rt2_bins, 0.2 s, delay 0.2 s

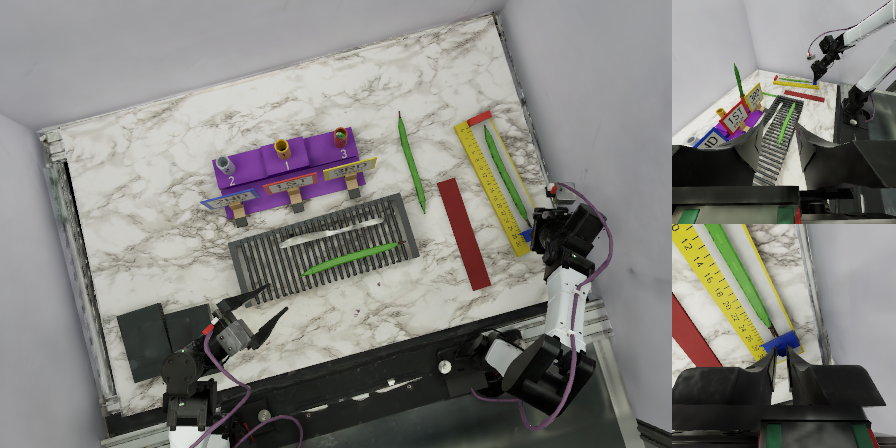R 236 -503 49, 48 -19 -86, -28 -96 6, 17. L 245 96 298, 39 -92 0, -92 -39 0, 49. Camera 236 -21 1342, 11 -3 -99, -27 -96 0

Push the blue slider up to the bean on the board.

0 132 129 128 128 127 128 254 128 128 128 128 128 128 111
